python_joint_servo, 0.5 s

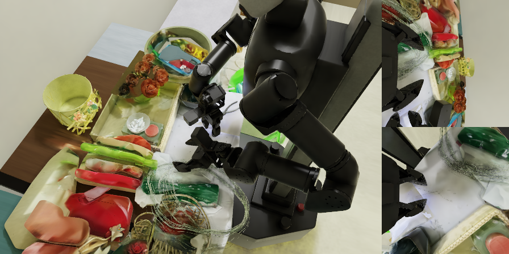R joints -39 -13 80 -91 -112 70 -75, 195 28 59, 0 0 -100, 82 -57 0, 45. L joints 60 13 5 -143 10 25 1, 263 233 173, 80 -11 -59, -15 -99 -1, 92. Camera 14 756 1264, 19 -50 -84, -94 -35 0
right.servo_j([-0.682, -0.222, 1.388, -1.585, -1.958, 1.220, -1.311])
right.gripper.move(0.045)
left.servo_j([1.044, 0.234, 0.080, -2.498, 0.181, 0.443, 0.016])
left.gripper.move(0.092)

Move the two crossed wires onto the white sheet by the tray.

right.servo_j([-0.693, -0.196, 1.434, -1.516, -1.819, 1.195, -1.152])
right.gripper.move(0.022)
